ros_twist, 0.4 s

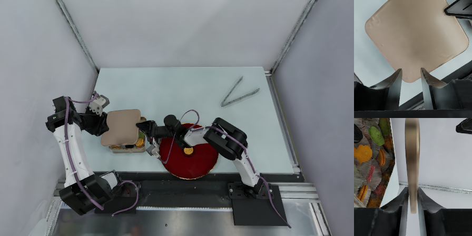R 267 216 136, -1 99 -13, -5 13 99, 13. L 223 348 222, 55 -35 -76, -53 -85 0, 30. Camera -169 6 959, 51 3 -86, 2 -100 -2

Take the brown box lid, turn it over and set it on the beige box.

right_twist: {linear: {x: 0.000, y: 0.000, z: 0.001}, angular: {x: 0.00, y: 0.00, z: 0.00}}
right_gripper: {position: 0.000}
left_twist: {linear: {x: 0.000, y: 0.000, z: 0.000}, angular: {x: 0.00, y: 0.00, z: 0.00}}
left_gripper: {position: 0.030}
